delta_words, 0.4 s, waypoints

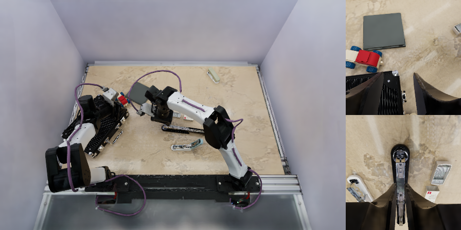R -25 880 428, -15 99 3, 13 -1 99, 11. L -259 826 491, 56 39 73, 79 -1 -61, 49. Camera 957, 0 88 47, 100 0 0

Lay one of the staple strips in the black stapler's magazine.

R down 12 tipright 1 close 5 L up 1 away 1 tipaway 0 close 1
